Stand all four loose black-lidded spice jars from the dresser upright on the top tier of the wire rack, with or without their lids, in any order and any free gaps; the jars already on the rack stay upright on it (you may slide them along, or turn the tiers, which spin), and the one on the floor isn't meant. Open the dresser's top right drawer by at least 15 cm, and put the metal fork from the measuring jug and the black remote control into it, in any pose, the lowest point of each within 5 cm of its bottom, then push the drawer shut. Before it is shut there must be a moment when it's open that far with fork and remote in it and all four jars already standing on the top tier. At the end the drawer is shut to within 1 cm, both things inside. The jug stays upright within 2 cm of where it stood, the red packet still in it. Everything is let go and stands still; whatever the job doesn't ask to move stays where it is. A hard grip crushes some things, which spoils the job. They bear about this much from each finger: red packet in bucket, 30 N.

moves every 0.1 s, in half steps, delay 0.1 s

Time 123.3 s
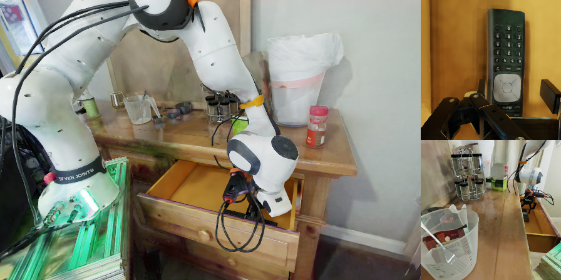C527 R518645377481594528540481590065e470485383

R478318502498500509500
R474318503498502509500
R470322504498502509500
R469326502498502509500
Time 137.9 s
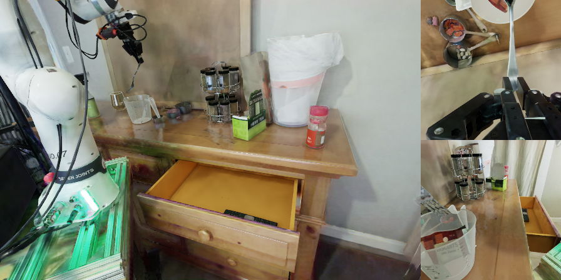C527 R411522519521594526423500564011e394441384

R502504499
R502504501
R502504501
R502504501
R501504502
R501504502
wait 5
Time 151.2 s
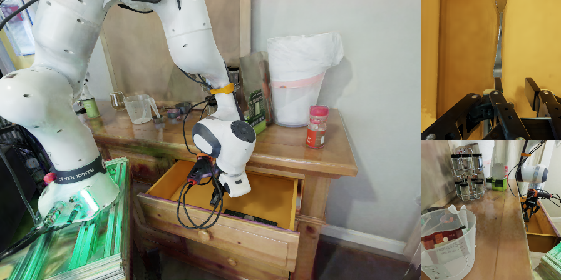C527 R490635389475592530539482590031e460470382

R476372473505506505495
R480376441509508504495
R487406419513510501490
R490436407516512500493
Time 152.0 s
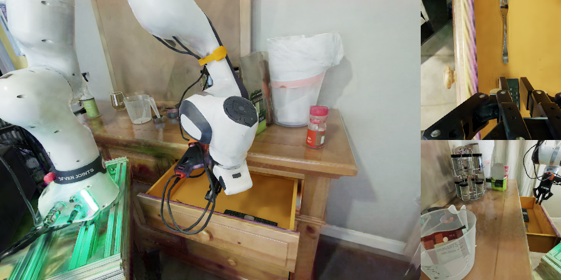C527 R490614372480590539544473586019e445455371

R513492424520506497495
R513496441516506498500
R516502434518508497493
R515506432520506499493
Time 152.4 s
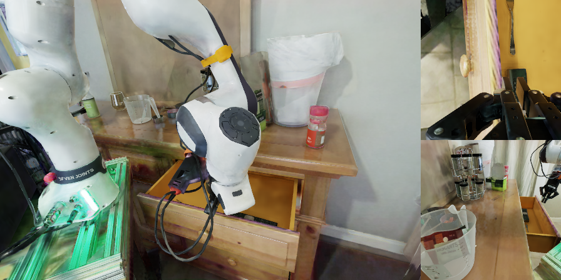C527 R491612361484588545545466583012e446455366

R519508421522508496495
R517508438518506499500
R517526440522508496496
R516542444527510493500
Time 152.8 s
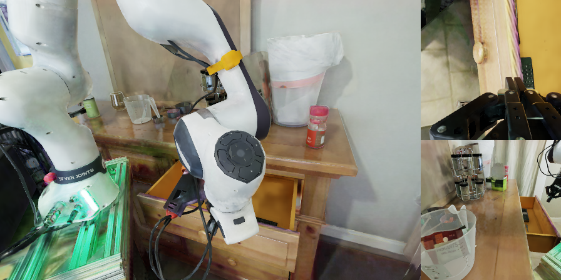C527 R492613349489585552548458577004e449459358

R516548450527510493500
R515568461531512492500
R514584476535514491500
R516580490533512491500
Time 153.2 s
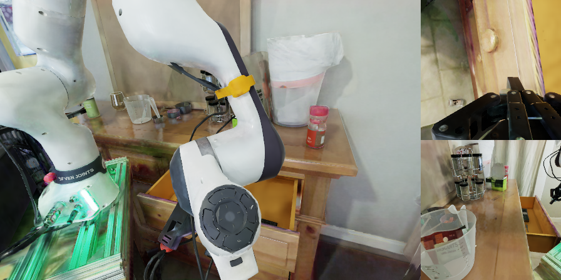C527 R493620342497578562550447569000e455467350

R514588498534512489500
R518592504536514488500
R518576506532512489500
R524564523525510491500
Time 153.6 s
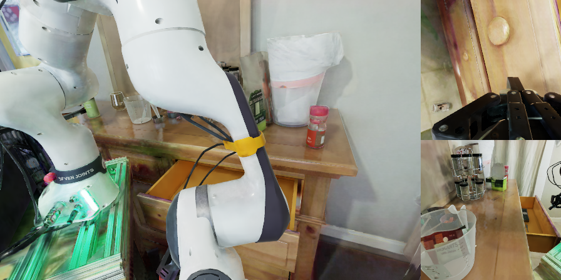C527 R493631341505570571551437558000e461478341

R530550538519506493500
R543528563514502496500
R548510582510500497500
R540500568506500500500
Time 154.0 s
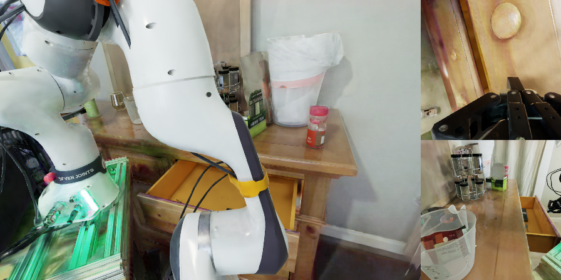C527 R497640347512562578550429549000e464488335

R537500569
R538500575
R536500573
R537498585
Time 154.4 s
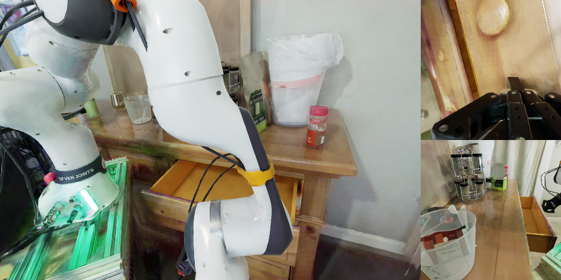C527 R502640356512560579549427548000e466489338

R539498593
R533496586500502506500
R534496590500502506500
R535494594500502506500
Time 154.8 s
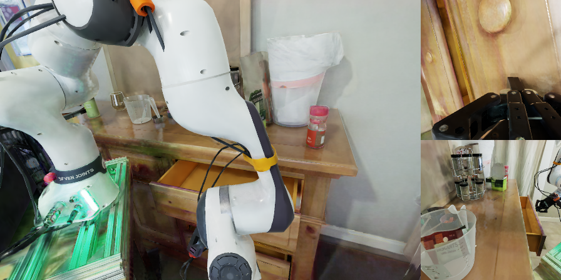C527 R507641367513560579548427548000e468489343

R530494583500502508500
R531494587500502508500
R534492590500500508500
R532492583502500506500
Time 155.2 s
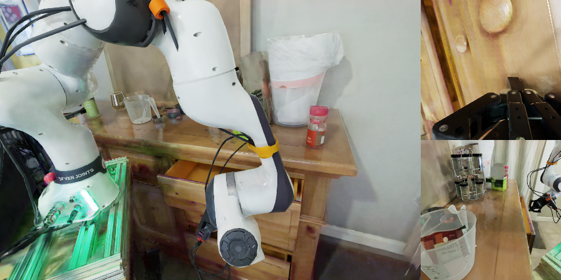C527 R512641378513560579548427548000e470489348

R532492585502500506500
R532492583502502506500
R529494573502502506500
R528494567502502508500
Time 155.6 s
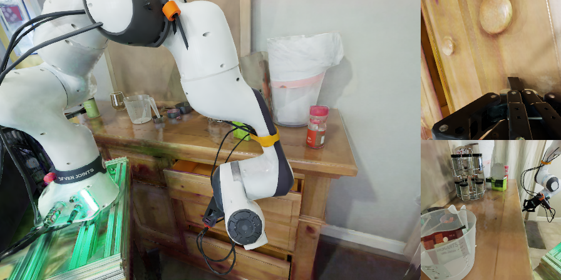C527 R516641388512561578548427549000e471489352

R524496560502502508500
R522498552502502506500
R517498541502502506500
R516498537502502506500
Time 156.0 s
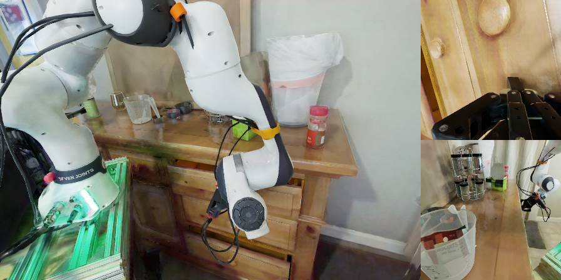C527 R519640394512561578548427549000e472489355

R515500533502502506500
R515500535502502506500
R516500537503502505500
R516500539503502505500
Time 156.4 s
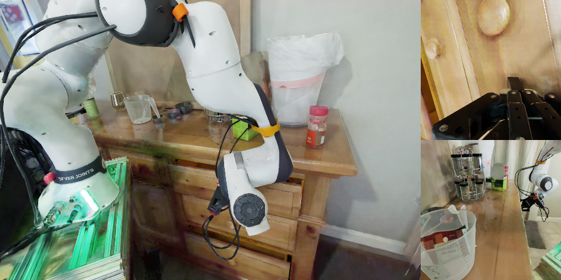C527 R520640397512561578548427549000e472489356

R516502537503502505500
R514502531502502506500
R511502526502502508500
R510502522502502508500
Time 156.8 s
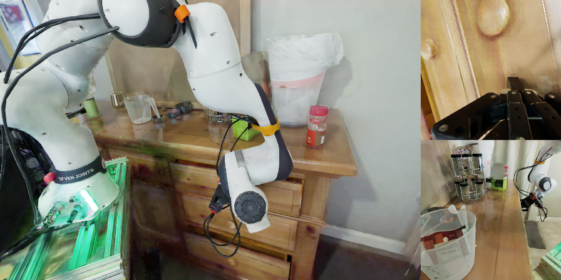C527 R521640399512561579548427549000e472489357

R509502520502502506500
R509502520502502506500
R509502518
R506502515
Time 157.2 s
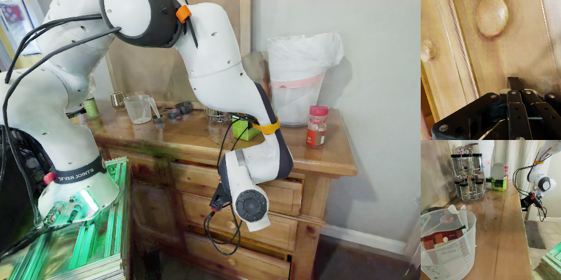C527 R521640400512561579550428548000e472490358

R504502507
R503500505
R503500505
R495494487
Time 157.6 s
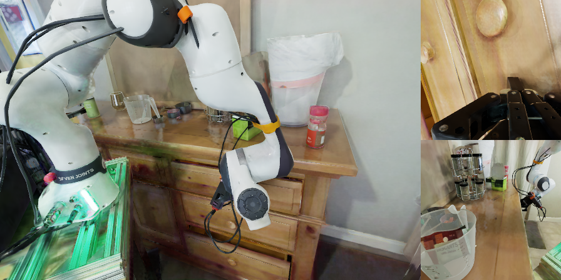C527 R522640401512561579551428548000e472490358

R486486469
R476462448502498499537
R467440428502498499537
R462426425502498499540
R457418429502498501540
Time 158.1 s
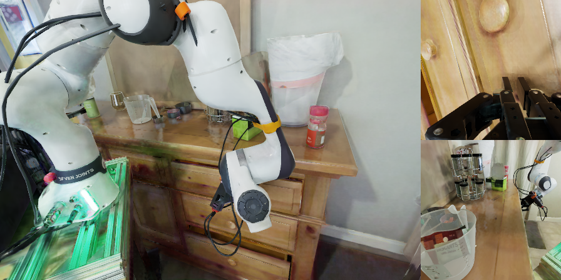C527 R522638397512561578551428548018e472488358

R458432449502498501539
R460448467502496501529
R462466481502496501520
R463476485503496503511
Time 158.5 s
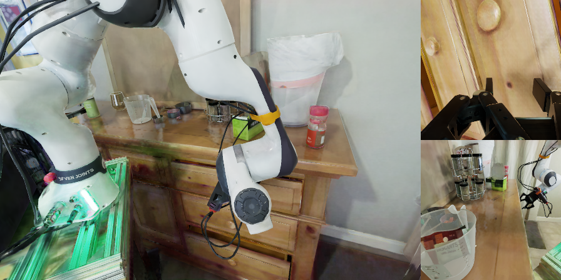C527 R521632391513561578551428548055e468482356

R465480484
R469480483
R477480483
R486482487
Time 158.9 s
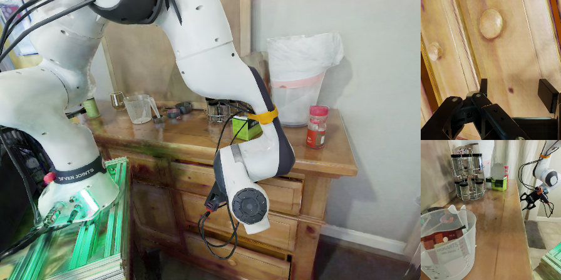C527 R518631391512561579551428548061e468481356

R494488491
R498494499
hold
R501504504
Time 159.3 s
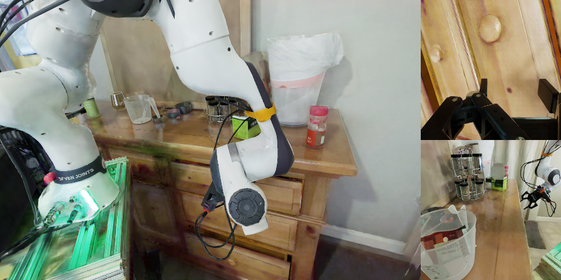C527 R516628389511560579551428547061e466479354

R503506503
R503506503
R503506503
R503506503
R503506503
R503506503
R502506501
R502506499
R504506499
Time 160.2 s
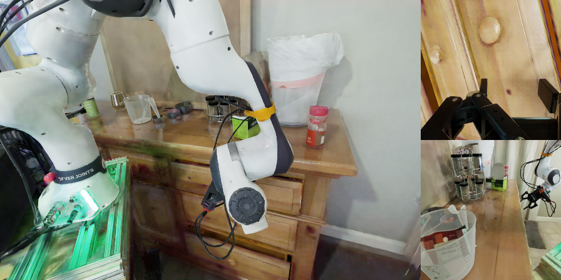C527 R516628389511560579551428547061e466479355

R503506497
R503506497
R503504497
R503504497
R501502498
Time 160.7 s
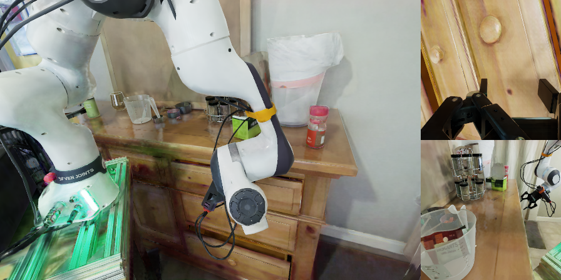C527 R516629389511560579551428547061e466479355

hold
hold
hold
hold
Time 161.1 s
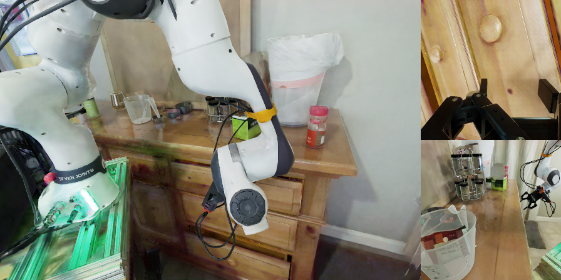C527 R516629389511560579551428547061e467480355

hold
hold
hold
hold
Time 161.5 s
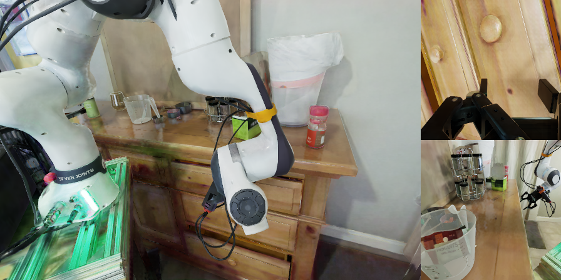C527 R516629389511560579551428547061e467480355

hold
hold
hold
hold
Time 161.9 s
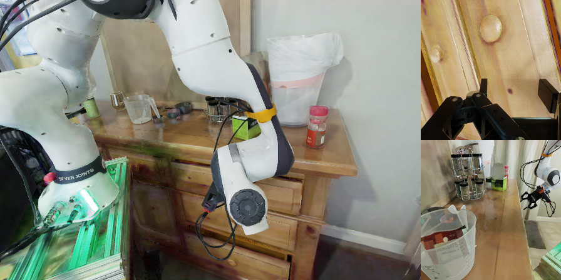C527 R516629389511560579551428547061e467480355

done
